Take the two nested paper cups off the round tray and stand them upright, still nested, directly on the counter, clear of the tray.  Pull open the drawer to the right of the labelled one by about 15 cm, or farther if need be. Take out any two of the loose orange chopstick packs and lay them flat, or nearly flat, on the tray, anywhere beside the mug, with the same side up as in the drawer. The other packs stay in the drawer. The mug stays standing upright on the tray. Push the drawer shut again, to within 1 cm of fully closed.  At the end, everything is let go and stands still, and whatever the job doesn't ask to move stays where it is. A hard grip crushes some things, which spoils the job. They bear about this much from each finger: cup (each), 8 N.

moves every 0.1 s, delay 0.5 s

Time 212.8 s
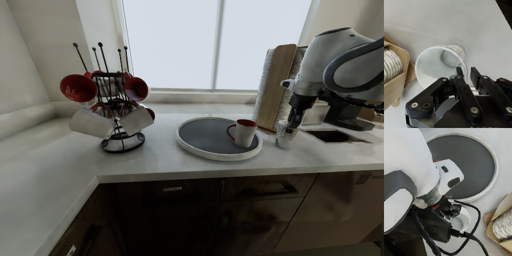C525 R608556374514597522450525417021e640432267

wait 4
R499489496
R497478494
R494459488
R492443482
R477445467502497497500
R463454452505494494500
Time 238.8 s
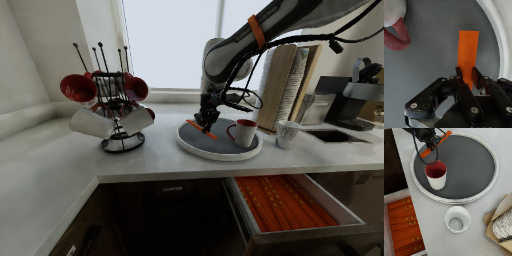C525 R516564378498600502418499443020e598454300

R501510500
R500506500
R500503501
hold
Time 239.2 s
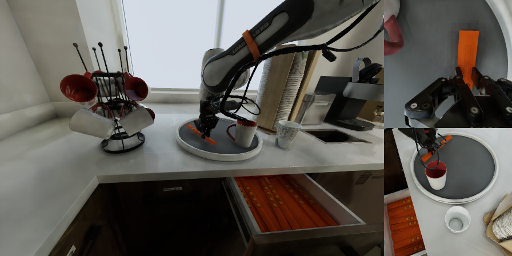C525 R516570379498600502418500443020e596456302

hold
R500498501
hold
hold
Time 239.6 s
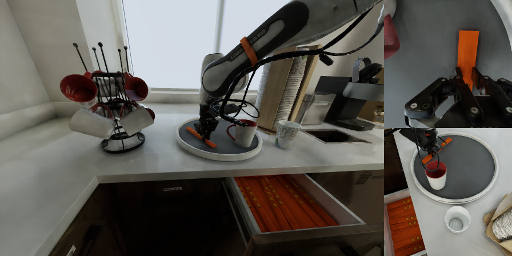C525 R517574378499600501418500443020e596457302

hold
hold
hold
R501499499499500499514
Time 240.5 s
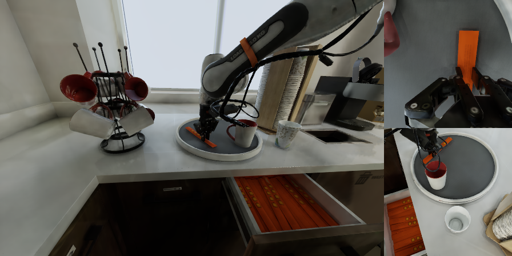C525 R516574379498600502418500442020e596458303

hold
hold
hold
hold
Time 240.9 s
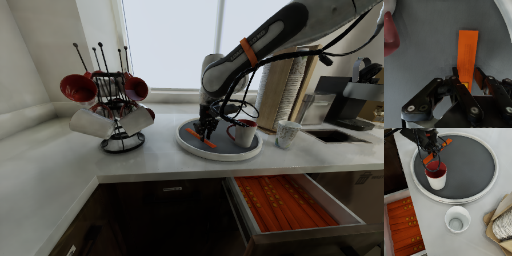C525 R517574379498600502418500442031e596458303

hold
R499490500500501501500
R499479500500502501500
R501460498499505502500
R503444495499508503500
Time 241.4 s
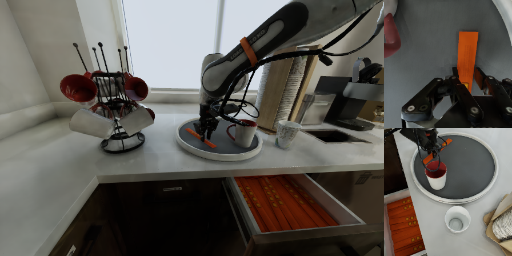C525 R517573379499600501418500442031e596458303

R519442479498511504500
R534448462497514505500
R550468444497515505500
R563485433497515505500
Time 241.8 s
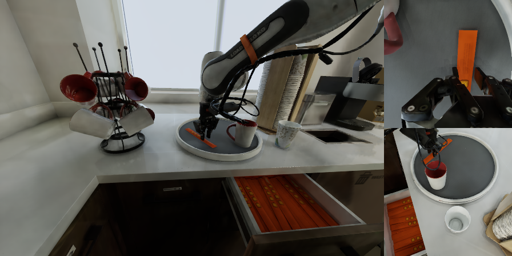C525 R517571379499600501418500443031e597457302

R570496429497514505500
R573501431498514506500
R576501437499515507500
R578500442500515508500
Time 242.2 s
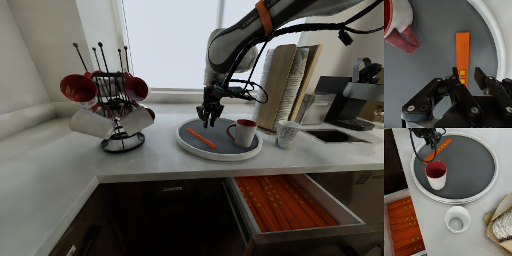C525 R521555377497600501414498449031e603449296

R580499447501515508500
R581498450501515508500
R580498453501515509500
R579498456501515509500
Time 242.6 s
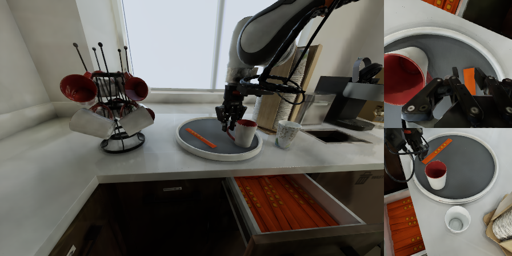C525 R539552360497600497409495458031e617438283

R578501458502515509500
R577504460502514508500
R573518463501512506500
R570530467501510504500
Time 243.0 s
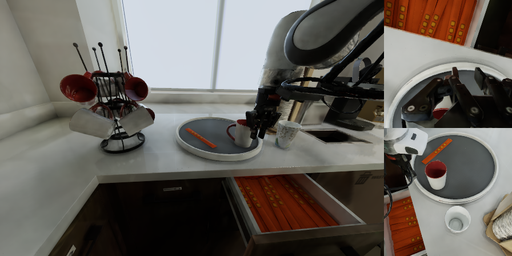C525 R563552347494600495405493469031e633432267

R558549476500507500500
R546563486499505498500
R531575496499503495500
R523583504497502493500
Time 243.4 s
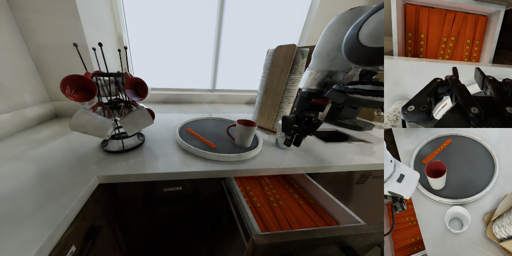C525 R587553336490599494402489482031e648432251

R518581508496501491500
R515577511496500491500
R510562512497500493500
R506548513498501495500
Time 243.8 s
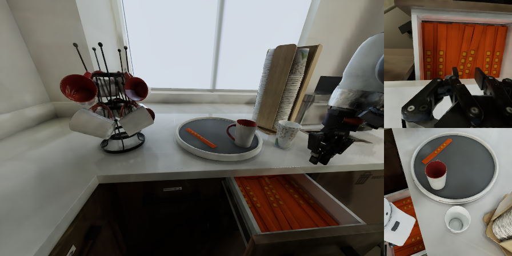C525 R604566328490599493401489490031e651434245

R502530512
R500517511
R498508510502502501500
R498503509503502502500
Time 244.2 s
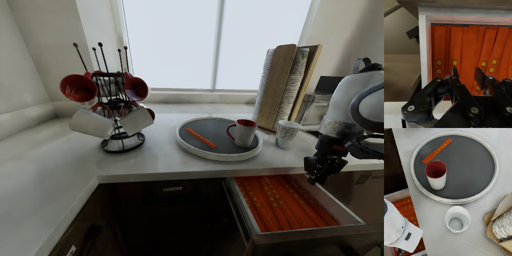C525 R610586327498599489401497490031e640432265

R498502507503502502500
R498502506503502502500
R499502504502502501500
R500502502
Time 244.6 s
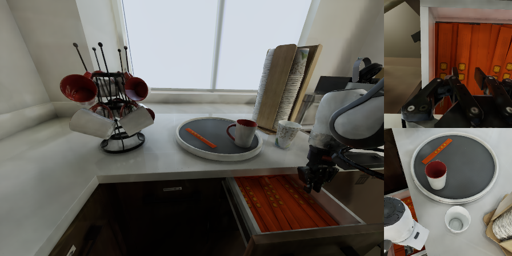C525 R612596328503599485401501489031e631434279

hold
hold
hold
hold
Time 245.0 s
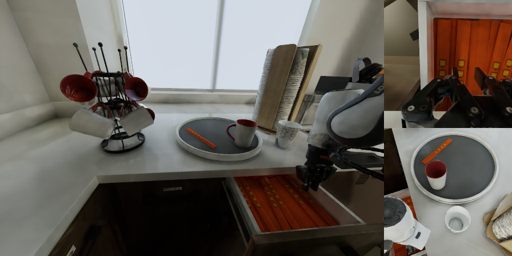C525 R611596330501599487401500490031e631434280

hold
R500508492504500500500
R500515486507501499500
R501524478509501499500
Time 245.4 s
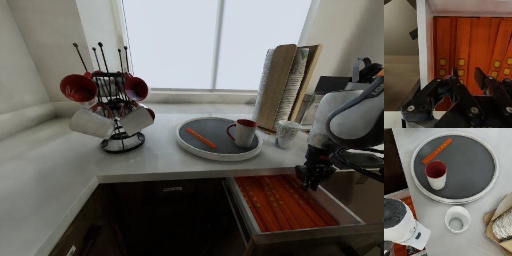C525 R611596331501599487400500491031e630434281

R500527474509502498500
R499524477507502498500
R498522483504502499500
R497519489502502499500
R498517493
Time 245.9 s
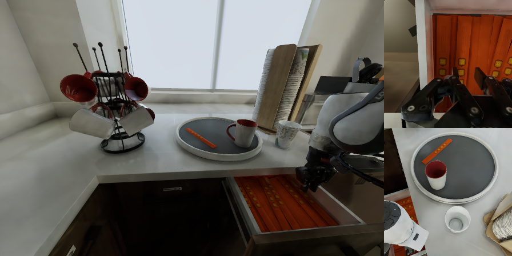C525 R611598330501600492400500491031e629435282

R499513496
R498511498
R496510499
R495511500
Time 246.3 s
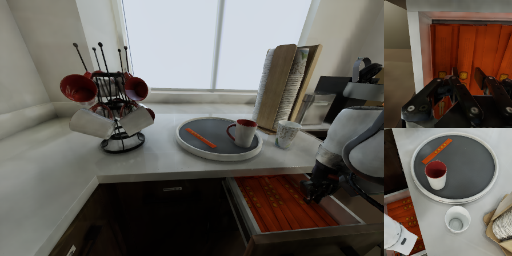C525 R612605324502600500400502490031e623438288

R494512501
R494510501
R494509501
R494508500
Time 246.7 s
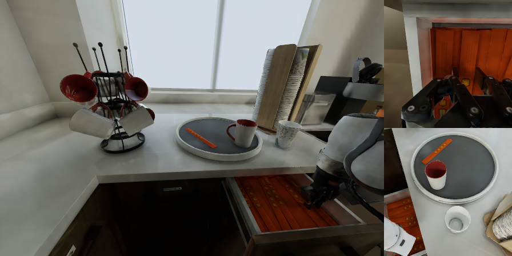C525 R613609322503600501400503491031e620441294

R494506500
R493504500
R493502500
R493502500
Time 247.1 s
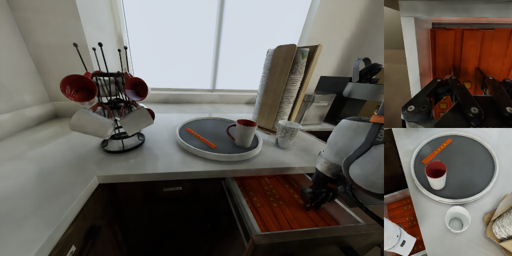C525 R613611322504600501400504491031e618443297

R495502500
R496501500
R498501500
hold
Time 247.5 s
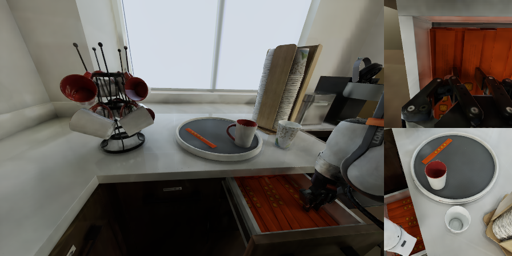C525 R613612322504600501400504491031e618444299

hold
hold
hold
R500500499
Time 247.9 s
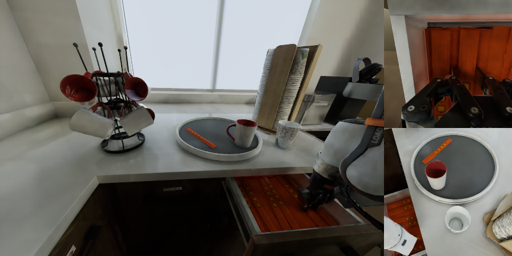C525 R611613323503600501400503493031e618444300

R500501499
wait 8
R500500500500500500469
R500500500500500500469
R500500500500500500472
R502500500500500500480
R502500500500500500480
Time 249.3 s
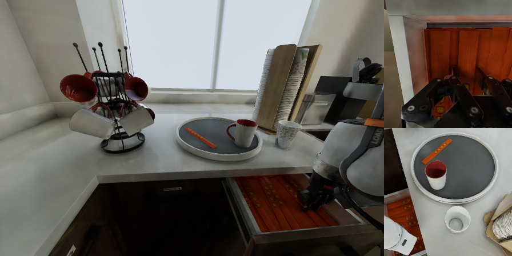C525 R611613322503600500400503493031e618445300

R502500500500500500480
R502500500
R502500500
R502500500
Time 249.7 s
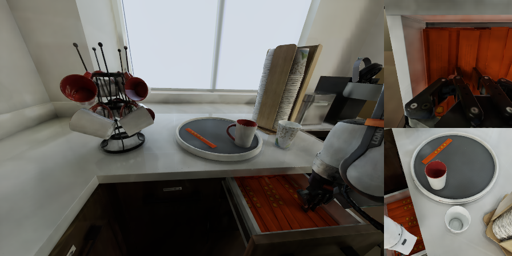C525 R611613322502600500400502492020e618445300

R502500500
R502500500
R502500500
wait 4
R500491499498500500490
R499483499497500499490
R497470498491500498490
R494458499486499498490
R487446500482499499490
R483439499480499499490
R483435494478500499490
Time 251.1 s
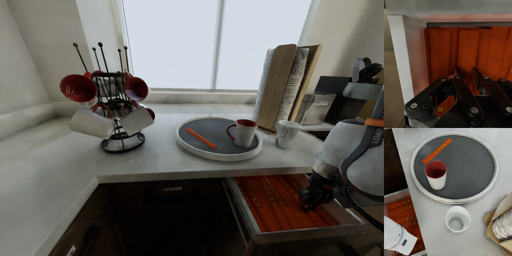C525 R611613322502600500400502493020e619444299

R484434490476500498490
R488441474474501497490
R492450460473501497490
R495458448473501497490
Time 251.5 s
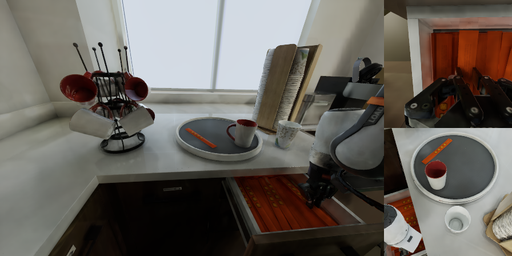C525 R612605322507599485400505492020e623438289

R494463442473502498490
R481458447477500499490
R468451455481498500490
R449440468489494501490
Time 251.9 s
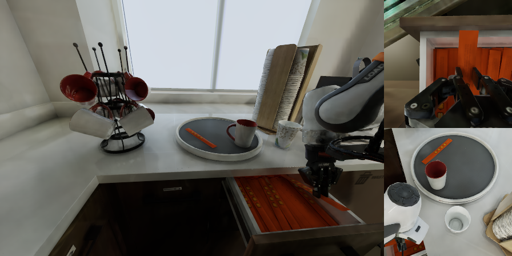C525 R610589318509591461401506491020e631434278

R436432477494492502490
R429427482498491502490
R427425483500490502490
R427427490501490503490
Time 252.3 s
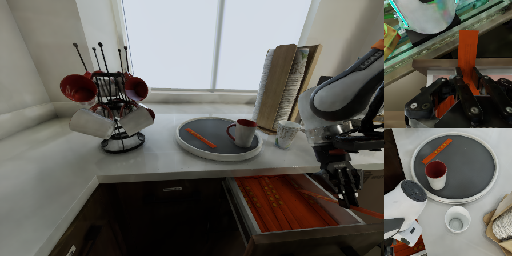C525 R612580303514578439401509489020e632433276

R427431497502490504490
R427439512504490505490
R428447525505490506490
R431459539507491506490
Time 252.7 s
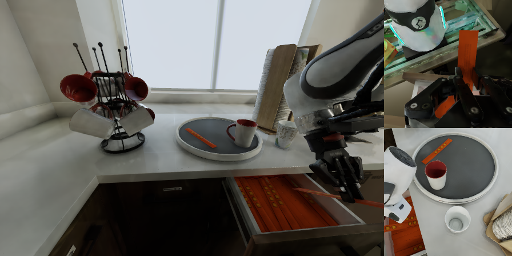C525 R597564298520574436403509480020e634432270

R436470550508491506490
R443482559509491506490
R446490565510490506490
R447496570511490508490
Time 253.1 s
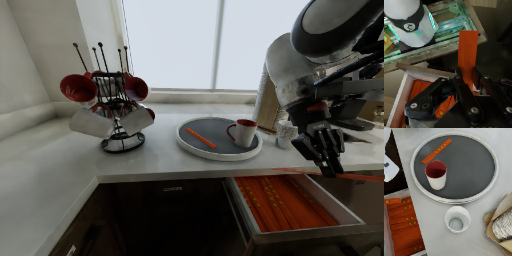C525 R578547301524579444405507469020e633432267

R448499573512490509490
R449500574512491510490
R450499575512491510490
R450498574513490510490
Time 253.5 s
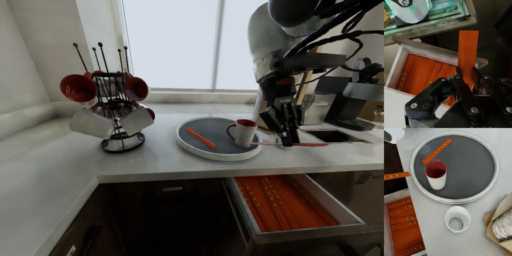C525 R562538317522587455407504464020e627433272

R449498574513490510490
R447498573513490510490
R447498573513490510490
R447498572513490510490
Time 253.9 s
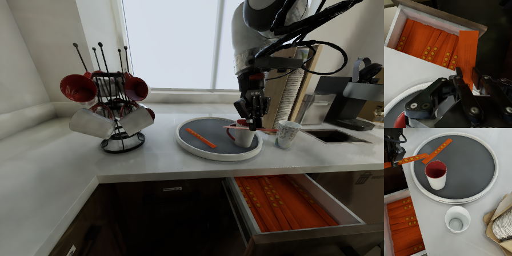C525 R550539340517594470409503458020e619436281

R448499571513490509490
R452506560511490508490
R456513550509491507490
R465526532506493505490
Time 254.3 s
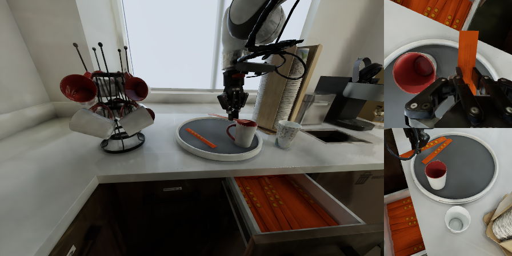C525 R539540364509599485412501452020e611441289

R472535519504494503490
R478540507502495502490
R481542500500496501490
R483535497500496501490
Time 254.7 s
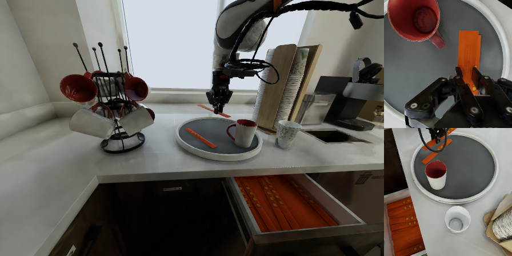C525 R528542386501600499415500447020e605448298

R485529495500496501490
R485523494500496502490
R486519493500497502490
R487517492500497502490
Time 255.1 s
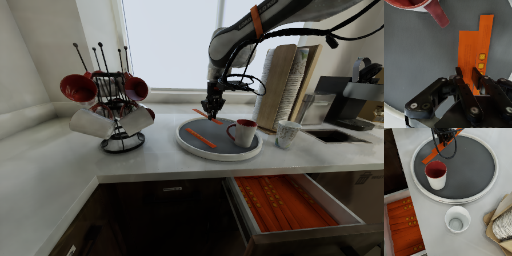C525 R524554393499600503417501445020e600455303

R487516492500497501490
R488513491499497501490
R488510491499497501490
R487507491499497501490
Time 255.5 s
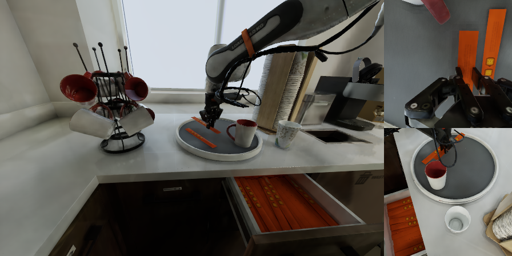C525 R523565394500600502417501444020e597459306

R486506492499497501490
R486502492499497502490
R485499493500497502490
R485496494500497502490
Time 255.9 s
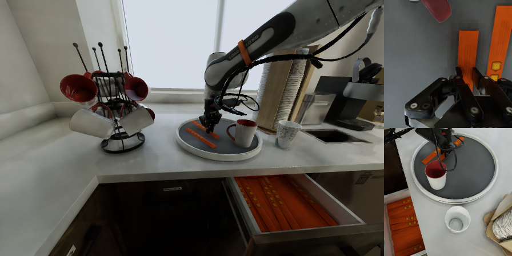C525 R524571394500600502417501444020e596462308

R485495494500497502490
R485495494500497502490
R485495494500497502490
R485495493500497502490
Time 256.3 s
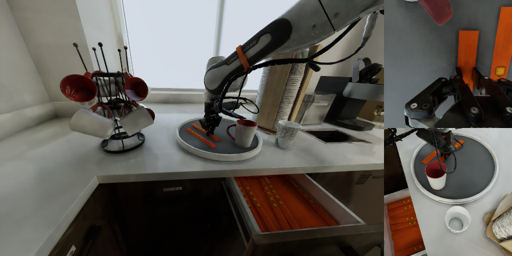C525 R524574394501600501417501444020e595463309

R488497493
R492498495
R497499497
hold
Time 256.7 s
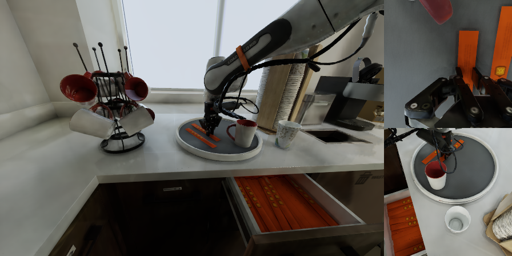C525 R524574394501600501417501444020e595463309

hold
hold
R502500501
R502500501
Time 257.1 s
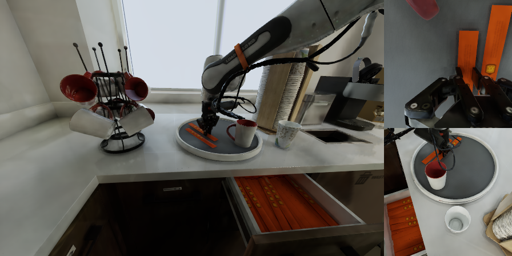C525 R520573392500600502419501442020e594463308

hold
hold
hold
hold
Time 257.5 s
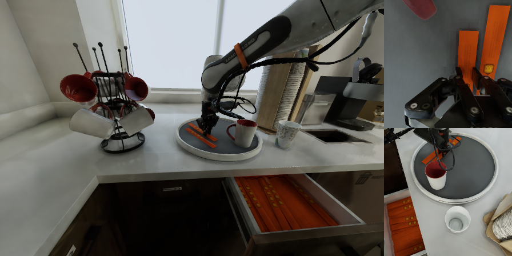C525 R520573392499600501419500442020e594463308

R500500500500500500514
R500500500500500500511
R500500500500500500511
hold
hold
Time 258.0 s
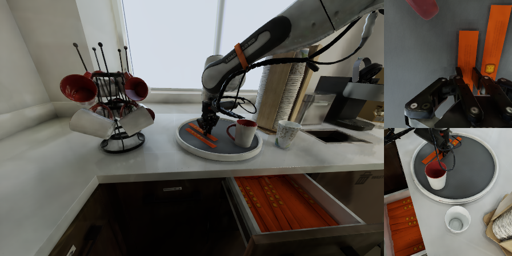C525 R520573392499600501419500442020e595463308

hold
hold
hold
hold
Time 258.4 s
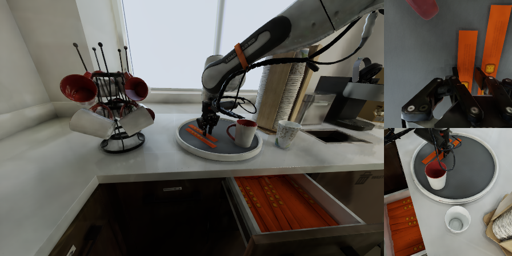C525 R520573392499600501419500442031e595463308

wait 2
R500489500500502500500
R500478500500504499500
R502458497500507498500
R504441491500511497500
R512440466499514496500
R519447444499517495500
R528467422499517494500
R537485409499517493500
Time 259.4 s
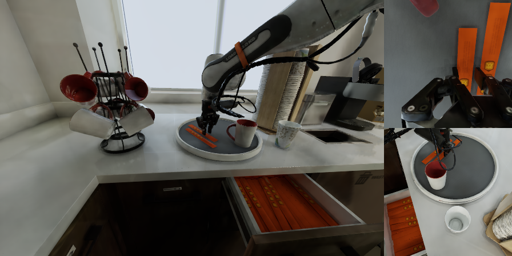C525 R520571393498600502418500443031e595462307

R548497406500516493469
R556501410502516493469
R566501418503516494472
R572500424504515495481
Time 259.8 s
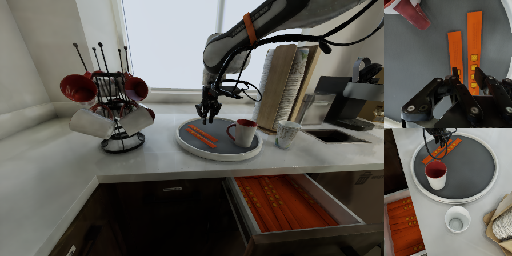C525 R519555387499600502412500453031e598455301

R577499430504515496490
R579500433505514496500
R574504430505512495500
R567508426506510494500
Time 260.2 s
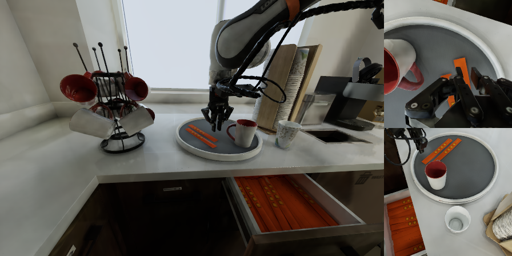C525 R527554362504600499406503467014e607443288

R554514421507508493500
R544518419508506492500
R534521419509504492500
R527524421509502491500
